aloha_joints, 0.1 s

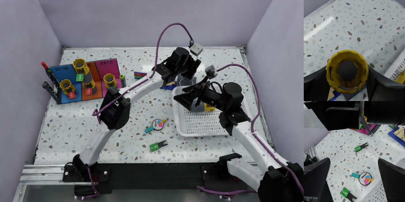R joints 14 57 34 17 -43 24, 271 -108 254, 55 83 -7, 71 -51 -49, 84. L joints -46 138 125 -13 -2 -1, 470 -177 167, 64 -63 -44, -70 -72 1, 56. Camera -165 19 967, 49 -1 -87, -1 -100 0
[-0.808, 2.404, 2.189, -0.234, -0.035, -0.021, 0.65, 0.236, 0.992, 0.596, 0.291, -0.745, 0.427, 0.99]

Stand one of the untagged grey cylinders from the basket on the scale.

[-0.819, 2.426, 2.177, -0.232, -0.030, 0.003, 0.49, 0.236, 0.992, 0.596, 0.291, -0.745, 0.427, 1.00]
